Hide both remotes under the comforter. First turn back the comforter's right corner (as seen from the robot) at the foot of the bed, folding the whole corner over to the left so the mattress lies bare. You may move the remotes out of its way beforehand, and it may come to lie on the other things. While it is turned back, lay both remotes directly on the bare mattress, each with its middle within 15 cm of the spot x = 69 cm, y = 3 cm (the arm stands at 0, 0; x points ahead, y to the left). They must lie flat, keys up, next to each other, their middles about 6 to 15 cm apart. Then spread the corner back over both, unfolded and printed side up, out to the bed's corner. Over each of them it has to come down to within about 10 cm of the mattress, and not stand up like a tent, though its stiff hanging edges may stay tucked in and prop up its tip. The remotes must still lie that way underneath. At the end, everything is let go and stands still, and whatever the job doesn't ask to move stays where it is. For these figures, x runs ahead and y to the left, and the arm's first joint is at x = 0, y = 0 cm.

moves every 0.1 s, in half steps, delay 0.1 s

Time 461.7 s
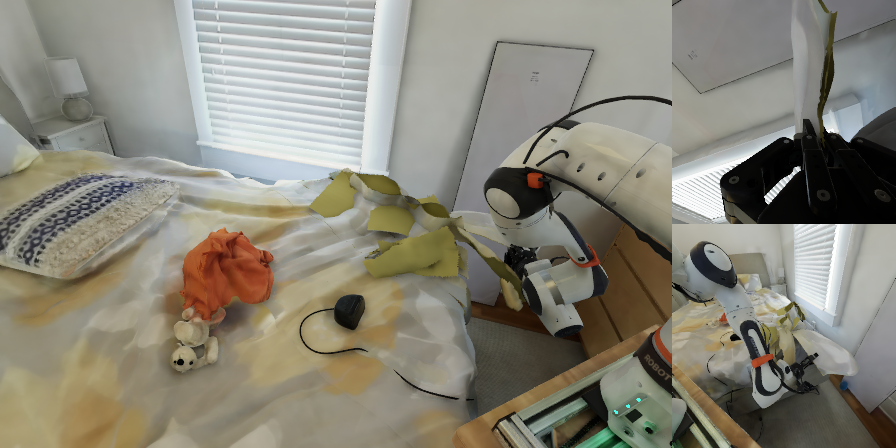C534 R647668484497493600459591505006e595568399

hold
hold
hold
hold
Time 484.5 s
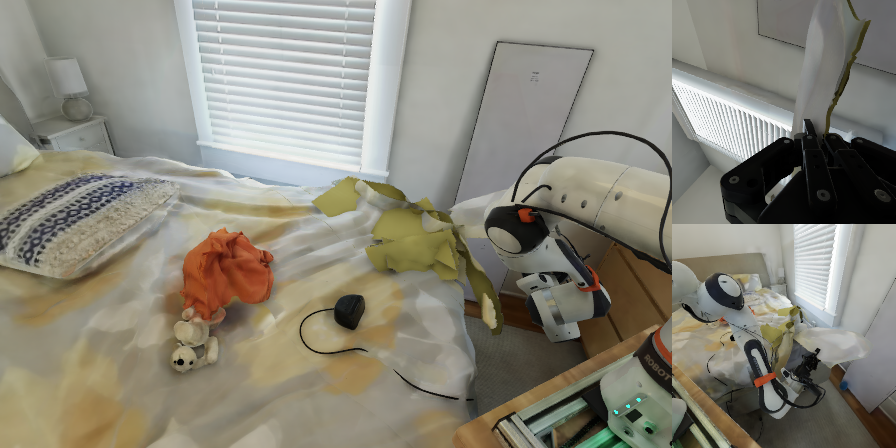C534 R649657484487459590516589543006e599586398

R497496502
R498496504
R499496503
R499496503
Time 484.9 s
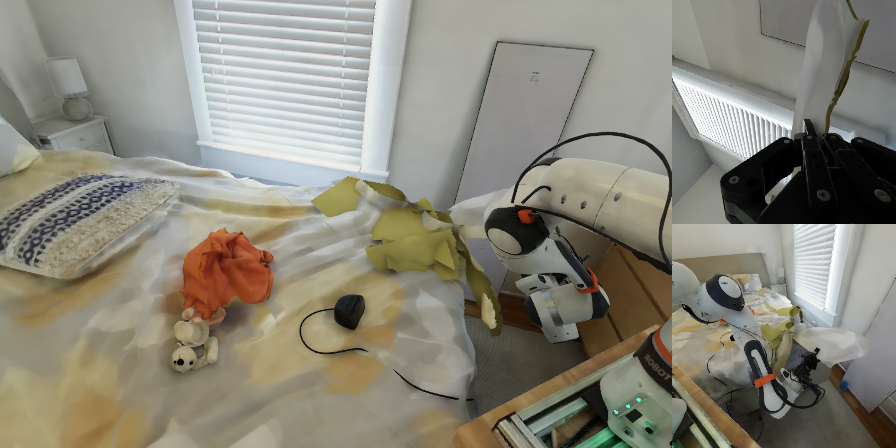C534 R649657484487458590516589544006e599586398

R499496503
R499496503
R499498503
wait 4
R508496509
R514494515
R521492522e531482523
R529490527e541478528
R531490530
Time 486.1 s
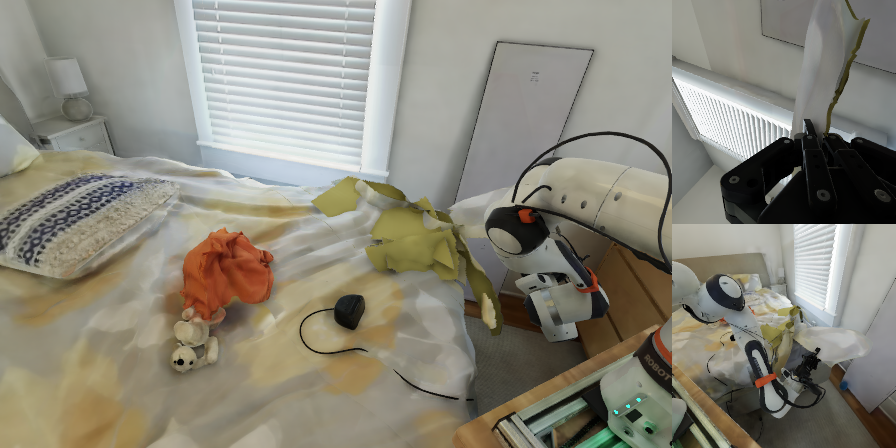C534 R649657485487458590516588544006e600586399

R529488527
R524488523
R516492518e533478522
R515494517e532478520
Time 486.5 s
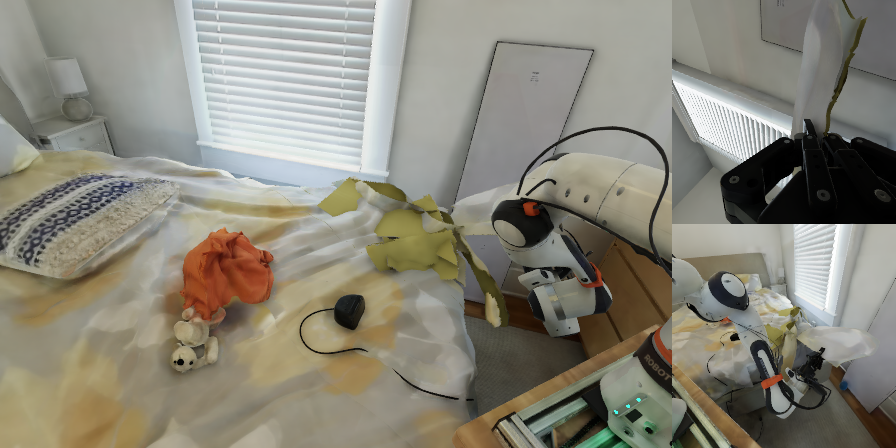C534 R653656488488457589516588545006e604585402

R516494518
R513494513
R505494508
R500496504
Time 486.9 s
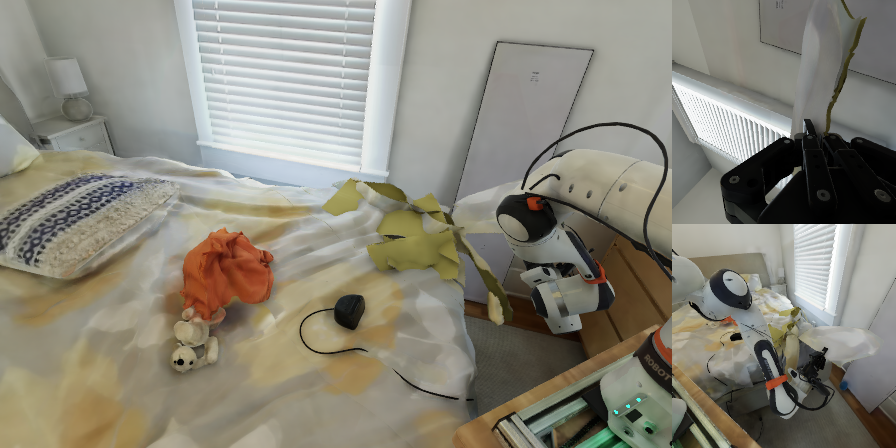C534 R656655490488457590517588544006e607584403

hold
hold
hold
hold
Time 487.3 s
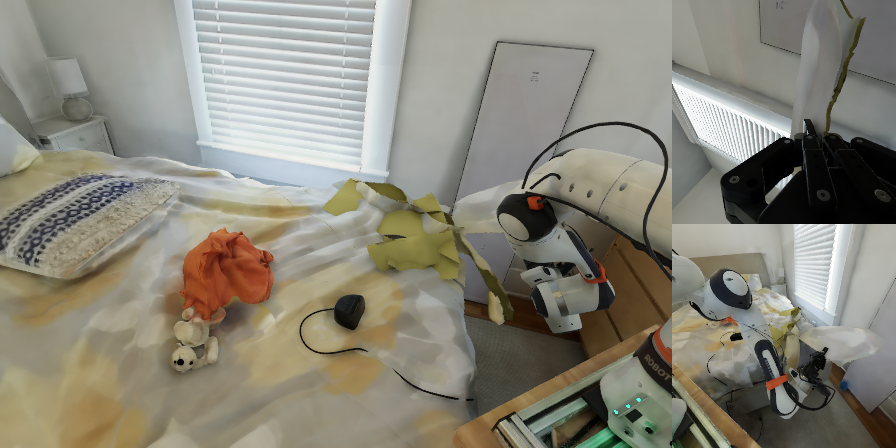C534 R656655491488457590517588544006e608583404

hold
hold
R496498498
R496500498
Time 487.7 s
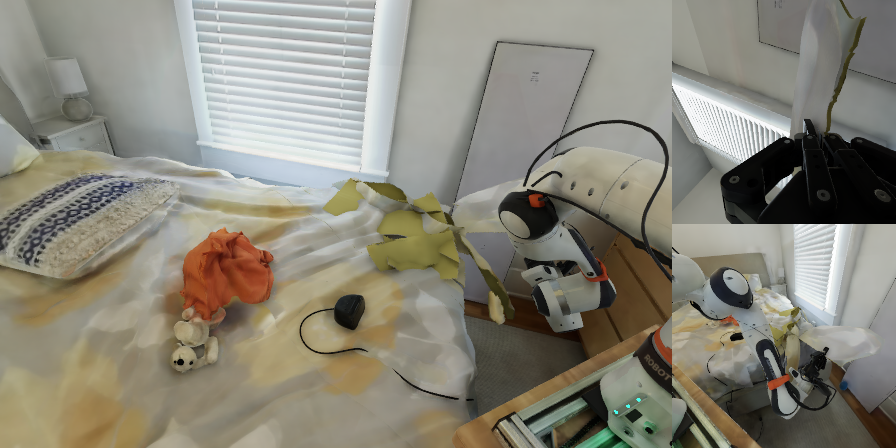C534 R656655491487458590516588544006e609583404

R496500498
R496500498
R496500498
R496500498
R496502498
R496486493494502501494
R494472487488504503494
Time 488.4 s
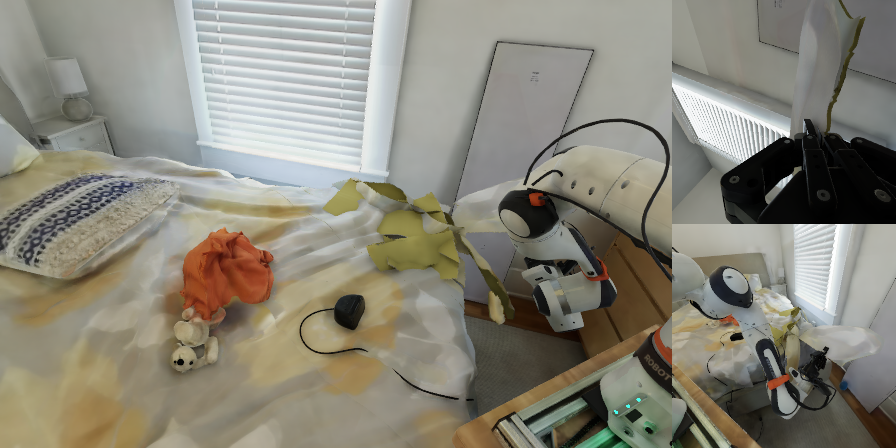C534 R656655491487458590516589544005e608581404

R492460484483506506494
R494450483479508508494
R492446484476510510494
R492444484474510511494
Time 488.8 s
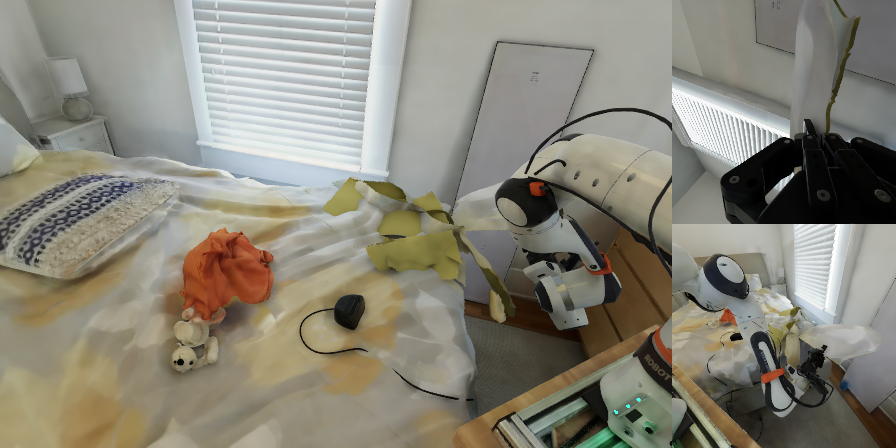C534 R655650488490463592517591538005e604574404

R489444483471510514494e434386466
R489442483471510514494e432386455
R486440481469508515494
R480438479472508515495
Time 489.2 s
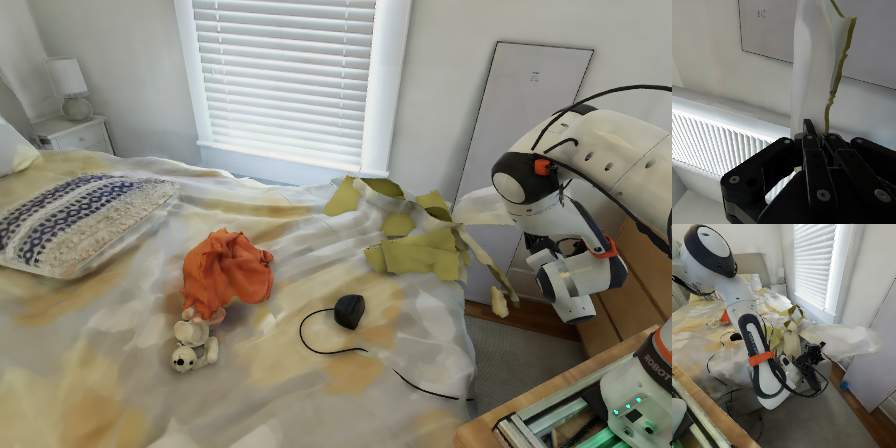C534 R654645485496475597515596525006e597559401

R484450489481506514494
R489460497490504511494e474442469
R497472507497502511494e484472482
R501480513501500509494
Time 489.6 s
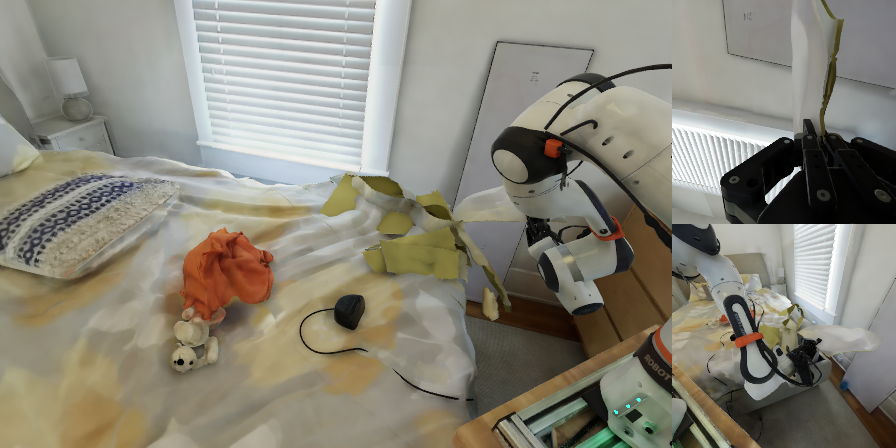C534 R651640481500486599513598514006e592547395

R505482516503500508494
R506482517503500508494
R505484516504500507494
R501488513
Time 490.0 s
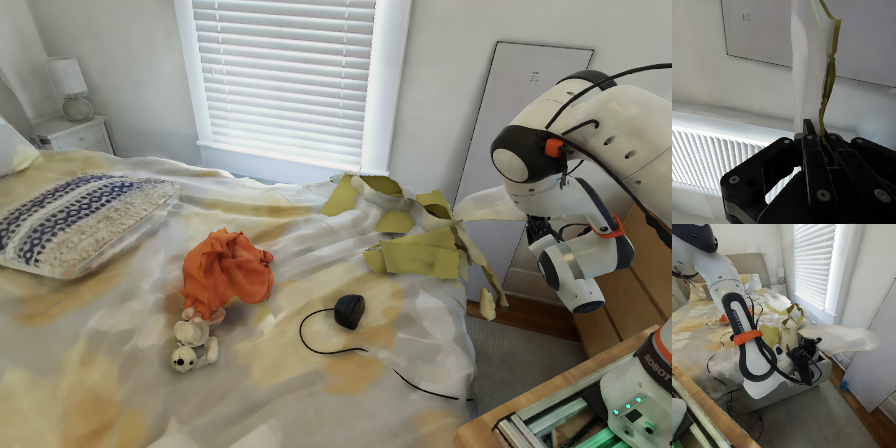C534 R652639481500487599511598513006e591546394

R499494510
R498498508
R495498508
R495500508
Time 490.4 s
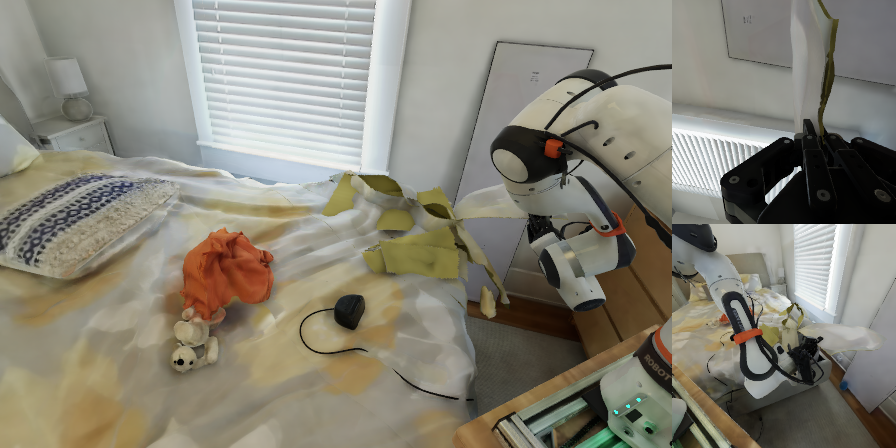C534 R652638482500486599509599514006e591546394

R494498506
R494498506
R494498506
R494498506
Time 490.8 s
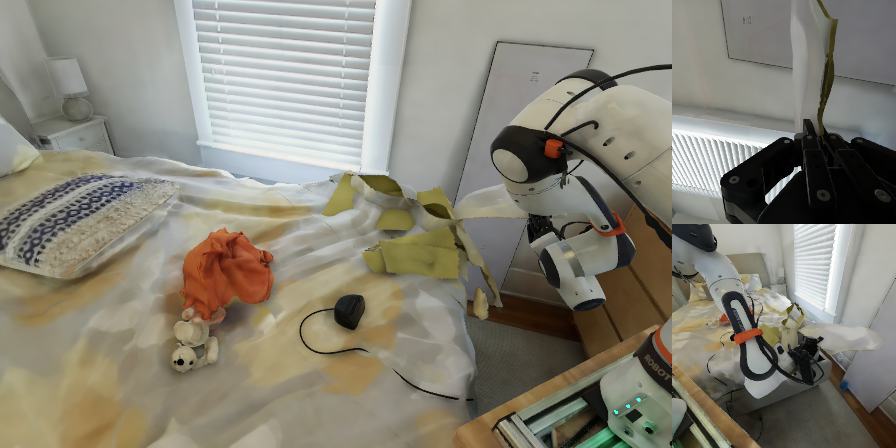C534 R652638482500486599509599514006e591546394

R494500506
R494500506
R494500506
R490514506510498496494
R487530506518494491494
R483546506526492489494
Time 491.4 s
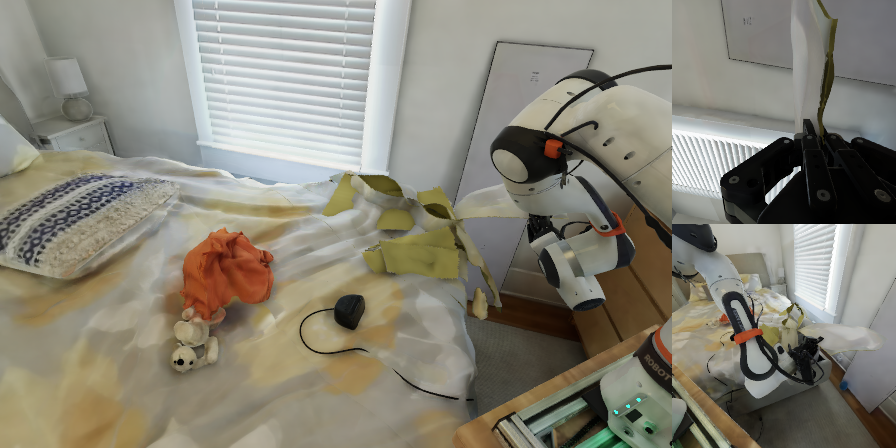C534 R653638482501485599509599515006e591548394

R480560506531488485494
R478568507533486484494
R476566508534486483494
R476554508528490485494
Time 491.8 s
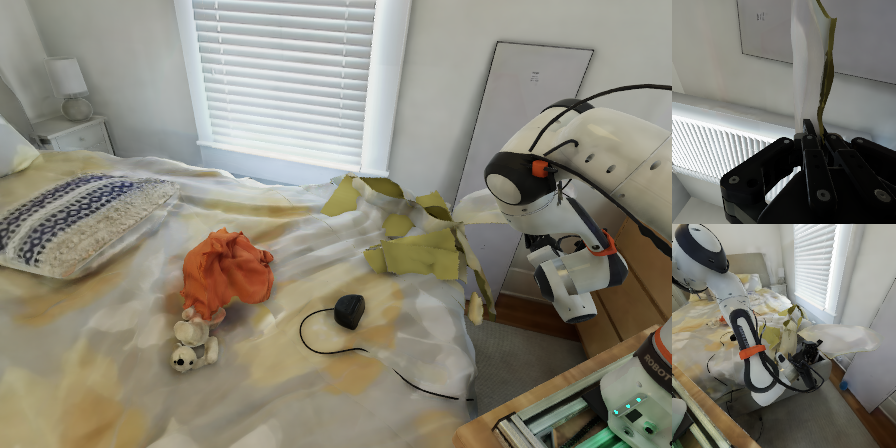C534 R652643482497474596511596527006e592560397

R476546508525490484494
R475540506520492483494
R476536503520494483494e536562513
R479530501514496484494e536542515
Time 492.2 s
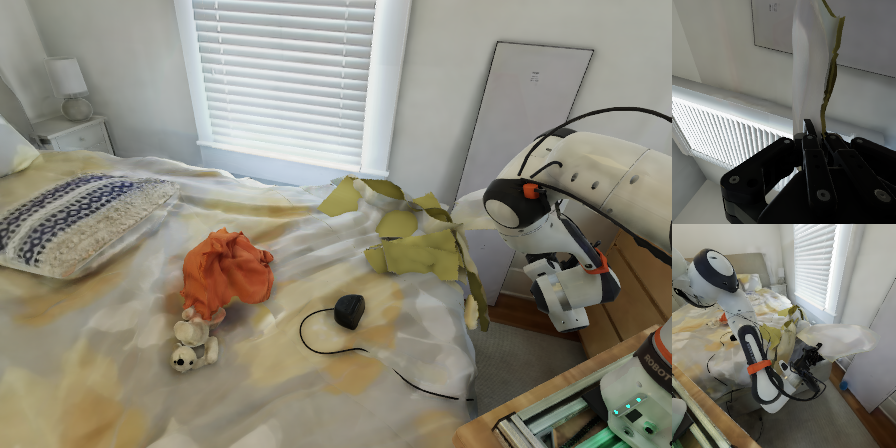C534 R651648484491464593512592537006e595572399

R481530500514498484494
R483532499514498484494
R485536498514496482494
R483538496514496482494e547546515
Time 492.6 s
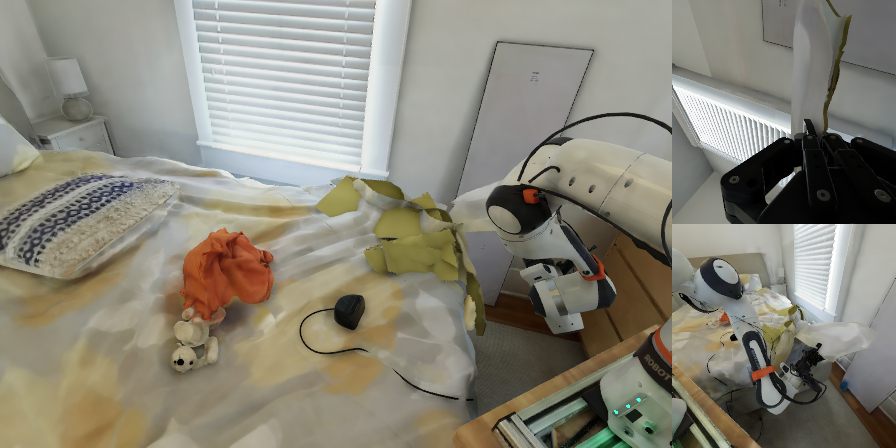C534 R650649484489458590514589543006e599577401

R486538492511498484494e542536514
R490534492506500487494
R493528493501502487494
R494524490501502487494
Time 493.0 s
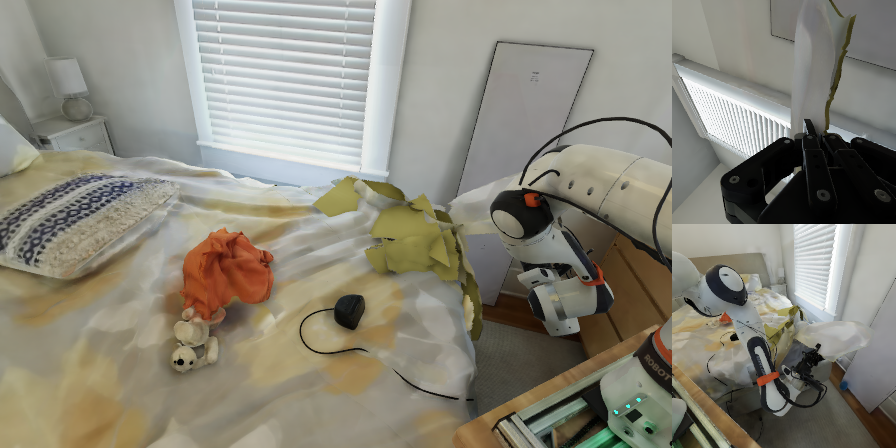C534 R649651485486454588515587547005e603581402

R493524488500502488495
R493524488500502488495
R493524488500502488495
R493524488500502488495
R494524487500502488495
R494524487500502488494
R494524487501502490495
R494524487501502490495
R494524487501502490495
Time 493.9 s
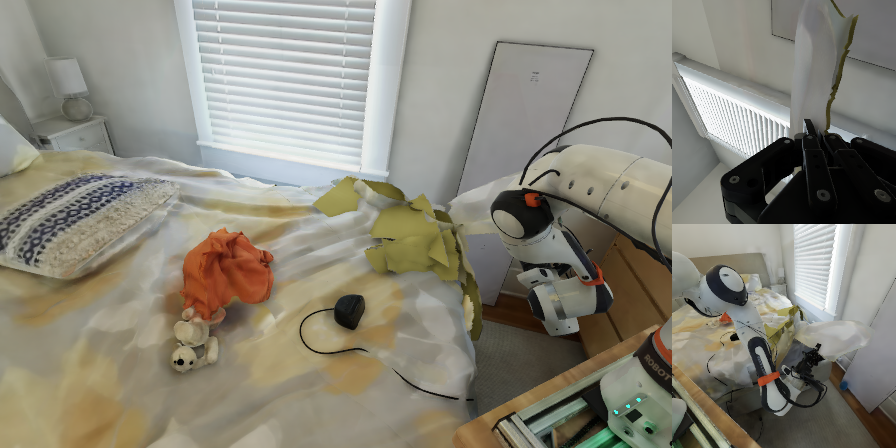C534 R649651485486454588516586548005e603581402

R494524487500502488495
R494524487498502489495
R493512485505502485495
R491500482509502480495
R489490483511502476494
R491482482513502475494e517504508
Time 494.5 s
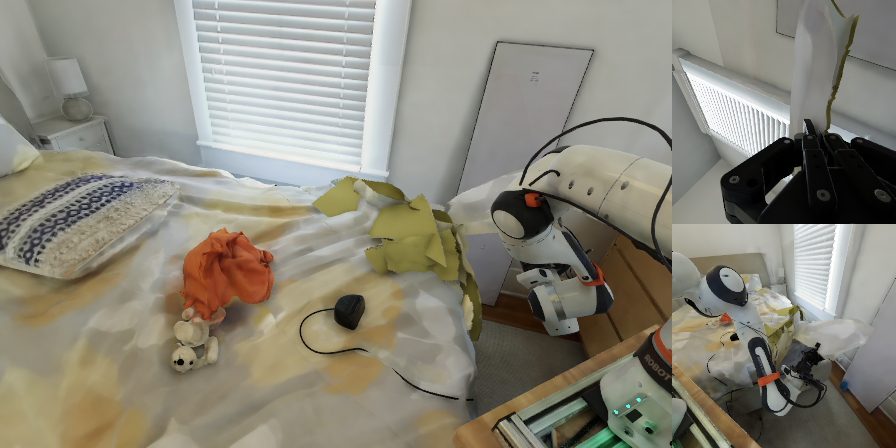C534 R648649485484452586518584550006e603581402

R491478482515502474494e517502508
R492474484515502474494
R494474483515504474494
R494474483515504474494
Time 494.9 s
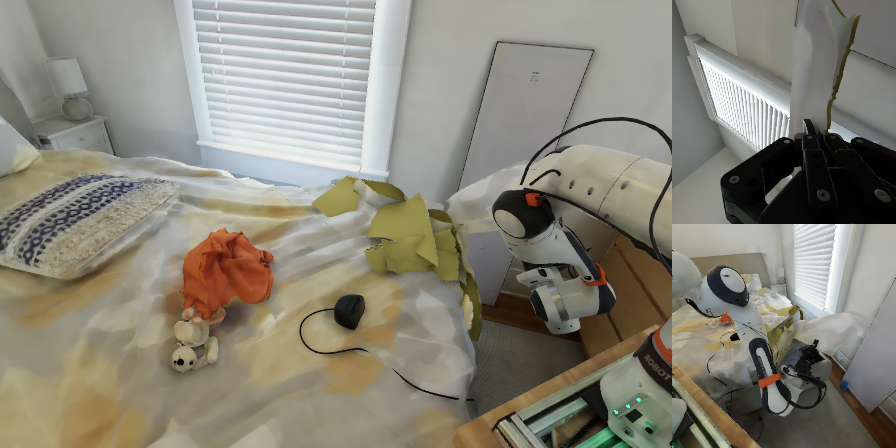C534 R646644483479447582525578557006e604581403

R492478479516504473494
R490480476516504473494e512506504
R486484474518504472494e512508504
R486486474518504472494
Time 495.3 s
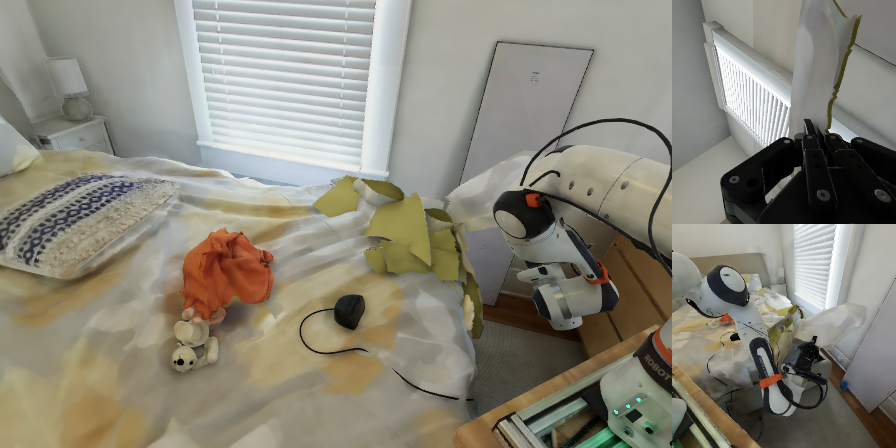C534 R644639482474441577532570564006e605581403

R487486475516504473494
R489488474516504473494
R492496479512504478494
R497506483507504484494
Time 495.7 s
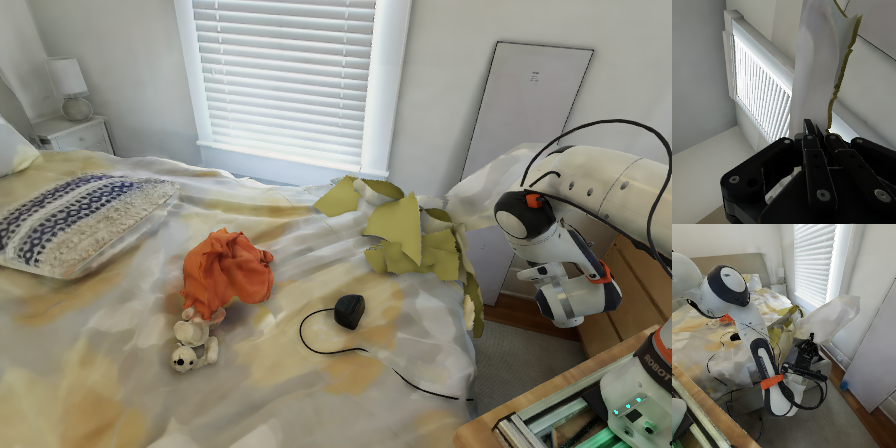C534 R642634479469437571539560570006e605581403

R499512487501504487494e506510501
R500516488501504490494
R500516488501502490494
R503516489499502491494
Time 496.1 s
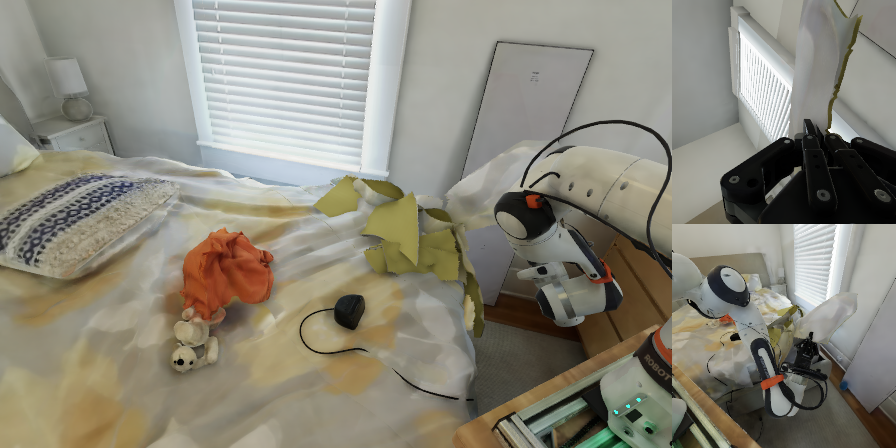C534 R641633479468436570541558571006e606582403

R504516491497502492494
R506514494499502494494
R506508494
R507504496
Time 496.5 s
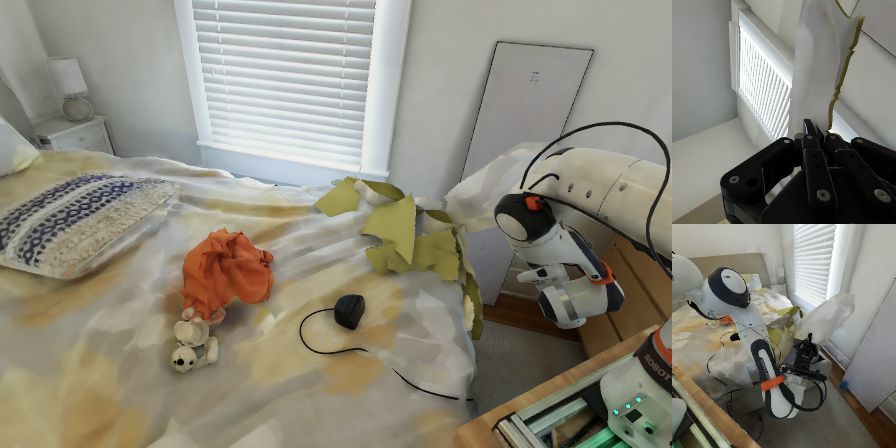C534 R640635478466438570543556571006e606583403

R506500499
R506498499
R506496499
R506496499
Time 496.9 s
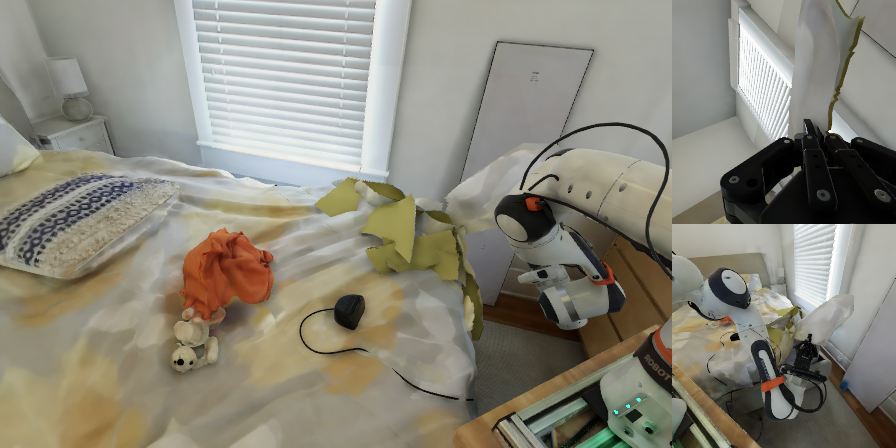C534 R641636478466438571544556570006e606583403

R504498500
R503498498
hold
hold
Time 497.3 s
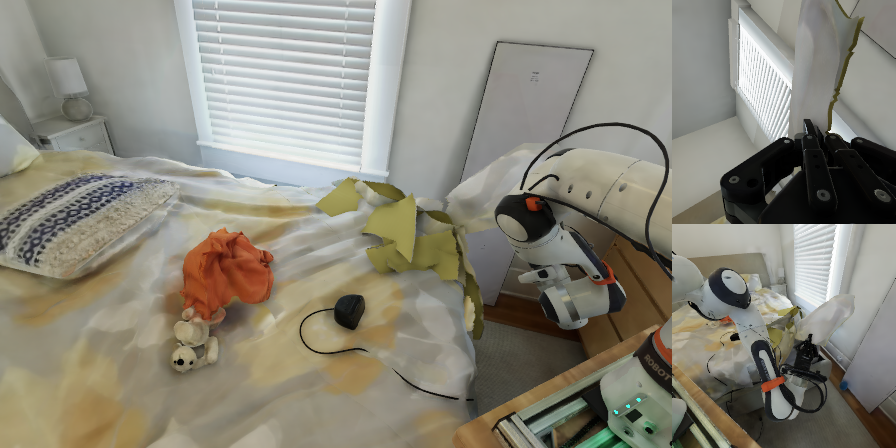C534 R641636478466438571544556570006e606583403

hold
hold
hold
hold
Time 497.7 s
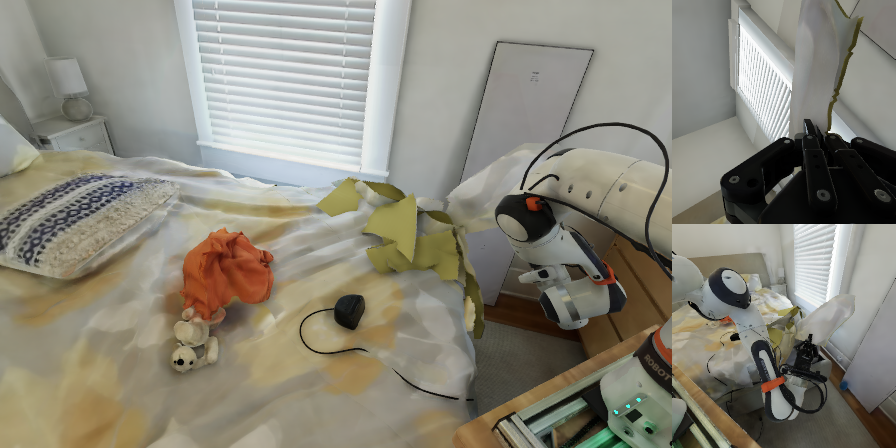C534 R641636477466438571544556570006e606583403

hold
R494490494505500497494
R488480489509500492494
R483472485515500486495
R480468484519502481495
R482464486515504483495
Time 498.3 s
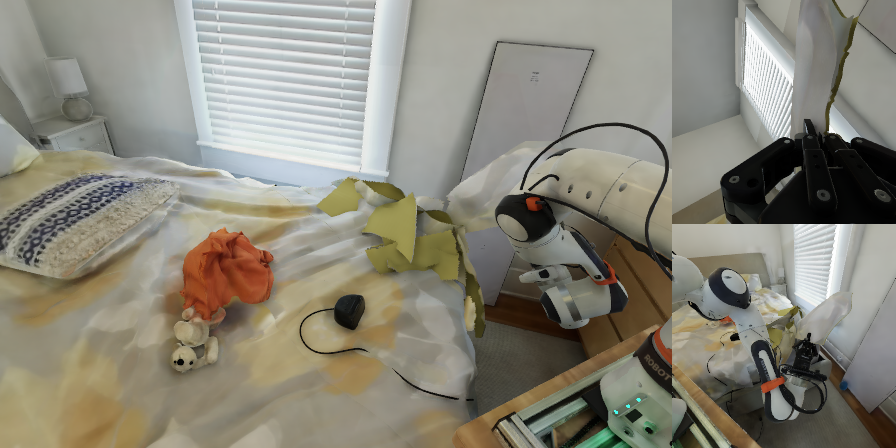C534 R640633476463436568545552573005e606583403

R484462486510506486495e486476500
R487458487506508491495e484464501
R491454489504510495495
R493448493501510497495
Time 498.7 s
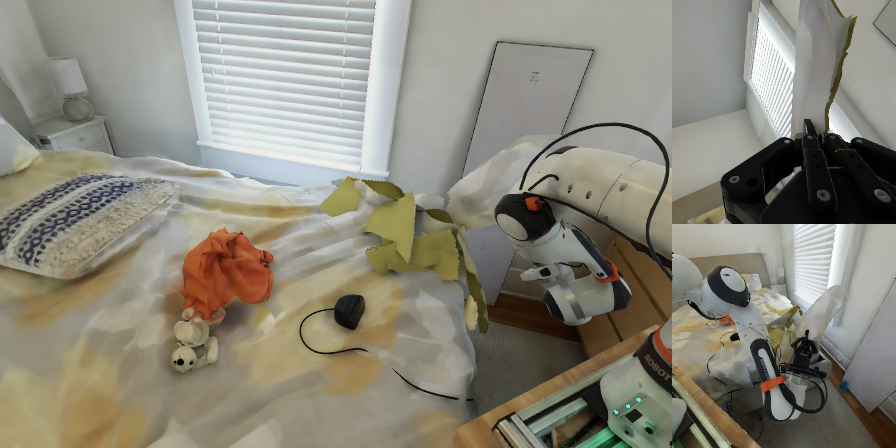C534 R639629474460435565548545575005e606581403

R496446493501510497495
R496446493501510497495
R494446494501510497495
R495456496501510497495
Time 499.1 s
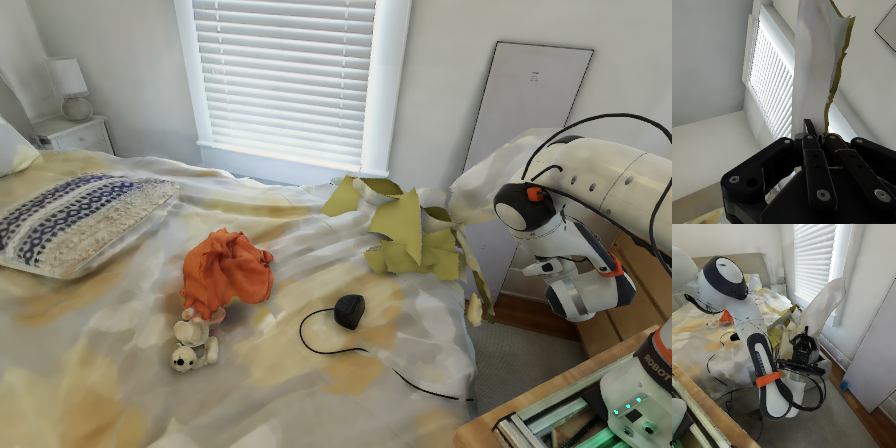C534 R639624473462435566550545574005e604576403

R493468497501508497495
R493478500502506499495
R493484500
R494488501
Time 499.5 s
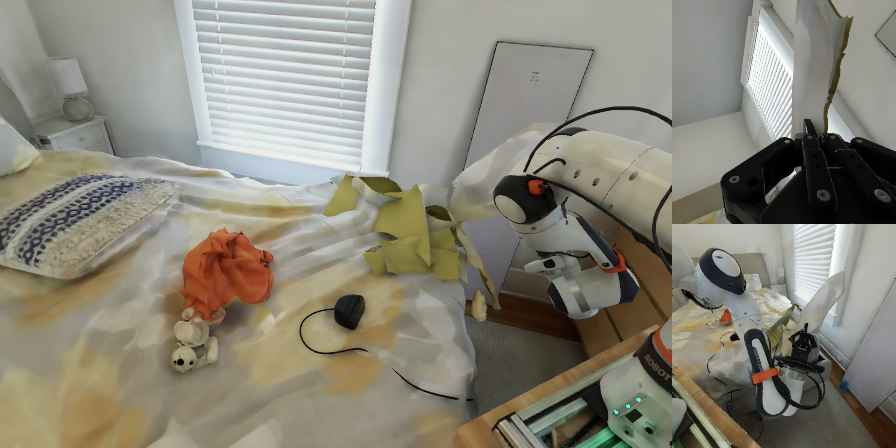C534 R639621472463435566551545573005e603573403

R494488501
R492488503
R492490503
R493494504
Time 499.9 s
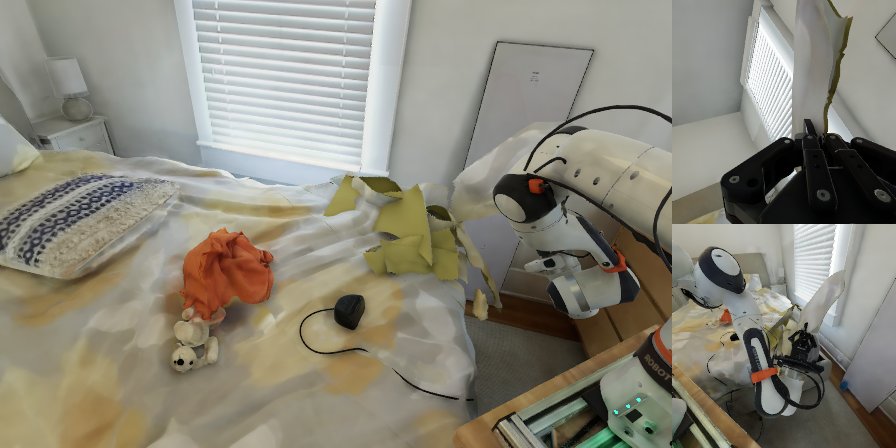C534 R639620472463435566552544573005e602572403

R494498506
R495500508
R495502508
R495502508
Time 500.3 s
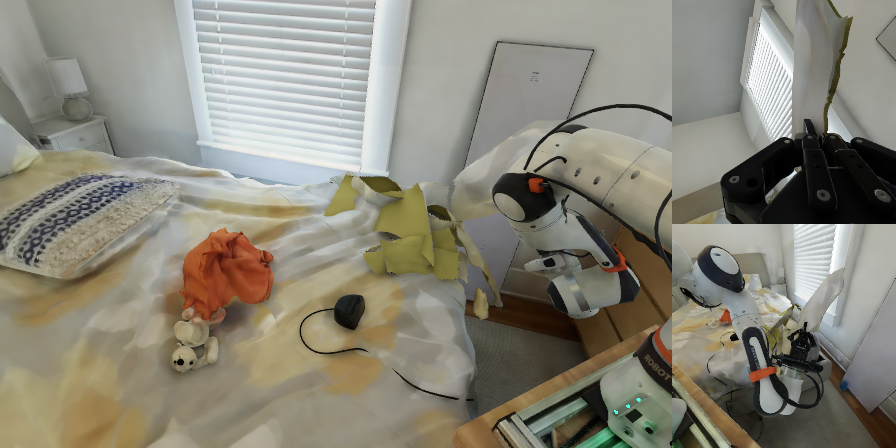C534 R638619472463435566553544572005e602571403

R495502508
R495502508
R495502508
R495502508
R495502508
R508510516491502508495
R520516528482502516494
R528520534475502525494
R533520538471502530494
R537522540471502532494
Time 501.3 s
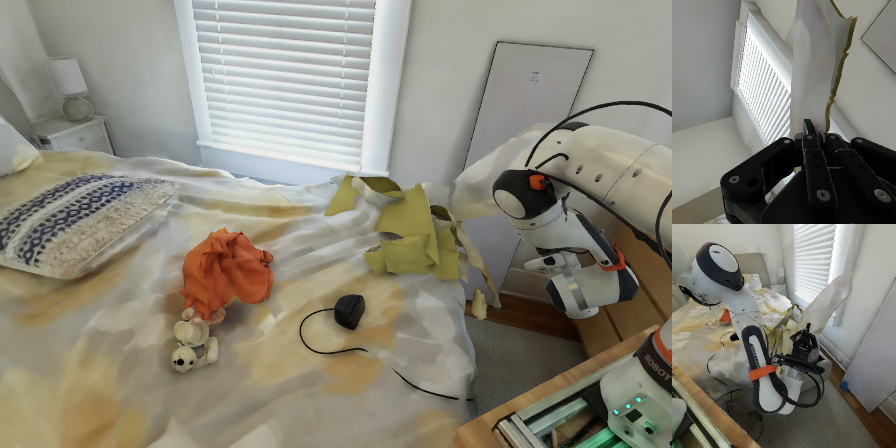C534 R641621475469438572552552568006e602569403

R538522542471500532494e502462503
R534524540469500534494e498460501
R531526535467500535494
R522528528465500534495
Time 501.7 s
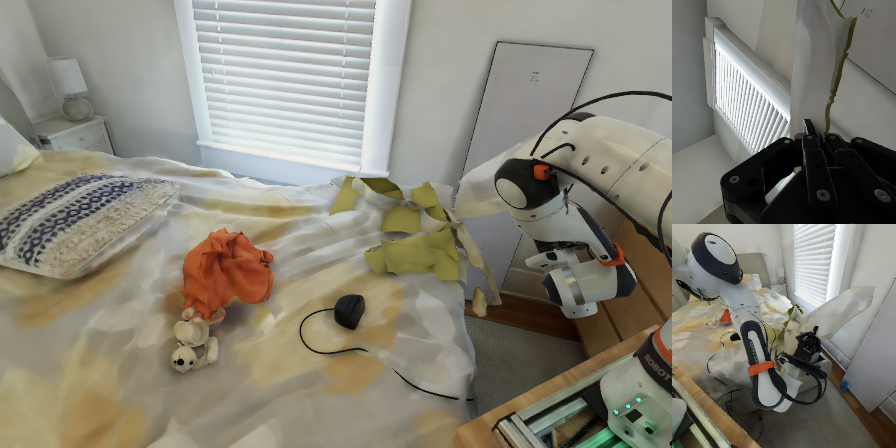C534 R648624480480445581545568558005e602564403

R517530523461500536495
R512532519460500537495e478438483
R510534515460500537495e473438479
R499522510472496527495
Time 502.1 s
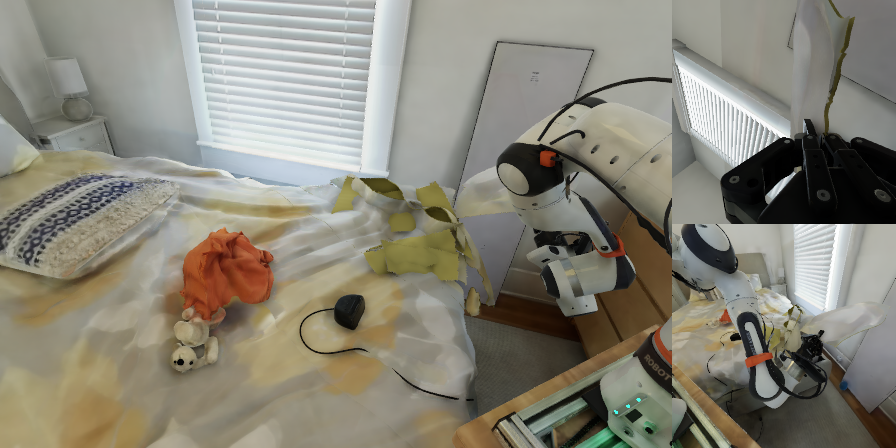C534 R652630483492458590534584542005e600557402

R498518508474494523495
R499516510476494522494
R501518513476494522494e476474480
R499510513483494518494e473486479
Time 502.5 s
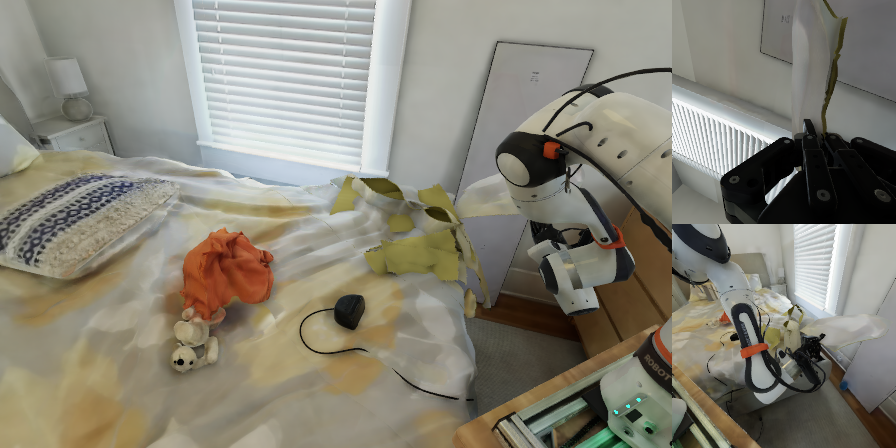C534 R654634484498470595524592530006e597552400

R497506511485494517494
R497508511485494517494
R499510513484496520494e477488482
R502510515482496521494e478488481
